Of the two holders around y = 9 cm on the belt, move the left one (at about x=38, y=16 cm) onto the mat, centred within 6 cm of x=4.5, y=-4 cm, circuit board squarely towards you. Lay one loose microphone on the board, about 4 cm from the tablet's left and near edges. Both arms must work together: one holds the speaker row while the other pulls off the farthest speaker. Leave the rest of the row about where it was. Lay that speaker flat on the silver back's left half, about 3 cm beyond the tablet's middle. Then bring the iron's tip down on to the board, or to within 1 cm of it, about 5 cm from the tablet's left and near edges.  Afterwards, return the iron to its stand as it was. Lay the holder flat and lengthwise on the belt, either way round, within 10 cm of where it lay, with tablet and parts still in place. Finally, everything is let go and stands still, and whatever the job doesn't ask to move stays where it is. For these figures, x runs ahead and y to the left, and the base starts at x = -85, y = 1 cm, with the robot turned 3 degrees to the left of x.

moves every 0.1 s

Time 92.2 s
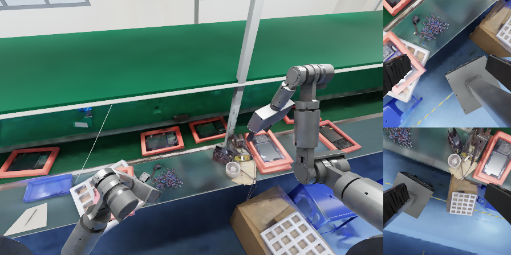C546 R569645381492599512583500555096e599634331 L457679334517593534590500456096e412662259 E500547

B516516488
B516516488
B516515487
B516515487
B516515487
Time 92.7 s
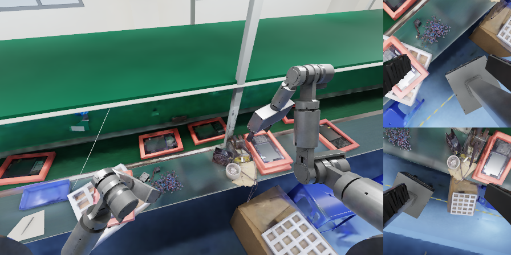C547 R570647378492599512584500554096e599636329 L457681333517593533589500455096e411665258 E500547

B516515487
B516515488
B516515488
B516515488
B516516488
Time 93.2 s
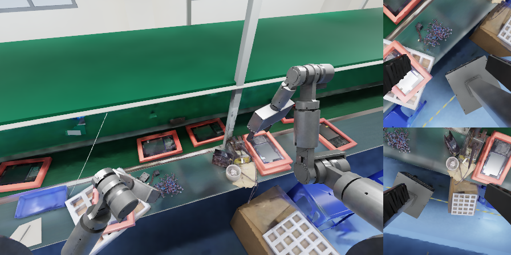C547 R572648378492599512585500553096e600637328 L458681333517593533589500454096e412665260 E500547

B516516488
B516516488
B516516488
B516515488
B516515487
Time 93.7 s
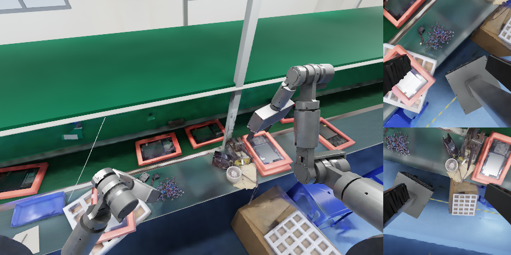C546 R566649381492599512584500555096e596639331 L453683334517593533589500455096e408667260 E500547

B516515487
B516515487
B516515488
B516516488
B515516488
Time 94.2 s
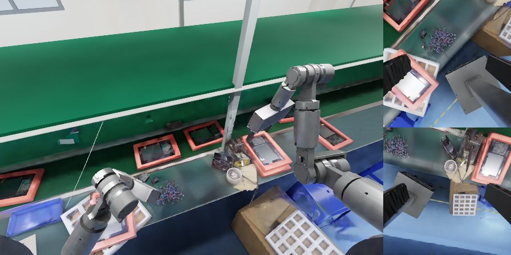C546 R568647381492599512584500554096e597636331 L455680336517593533589500454096e409664261 E500547

B515516488
B516516488
B516515488
B516515488
B516515487
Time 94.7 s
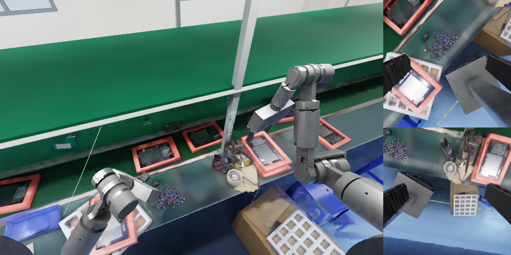C546 R571646379492599512585500553096e599635329 L457680334517593533589500454096e411663261 E500547

B516515487
B516515487
B516516488
B516516488
B515516488
